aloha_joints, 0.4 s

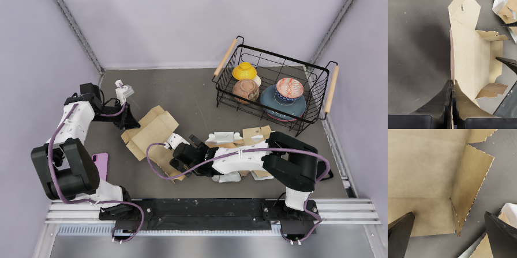R joints 69 108 59 -3 24 5, 210 62 32, 57 37 -74, 74 -62 26, 91. L joints 15 88 65 -54 50 41, 301 267 156, 33 -70 -63, -62 -67 41, 2. Camera -109 19 850, 48 3 -87, 0 -100 -4
[0.258, 1.528, 1.141, -0.939, 0.879, 0.707, 0.02, 1.199, 1.885, 1.024, -0.054, 0.417, 0.080, 0.99]

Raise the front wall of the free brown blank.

[0.178, 1.389, 1.196, -1.049, 0.851, 0.602, 0.00, 1.197, 1.889, 1.019, -0.069, 0.413, 0.073, 1.00]
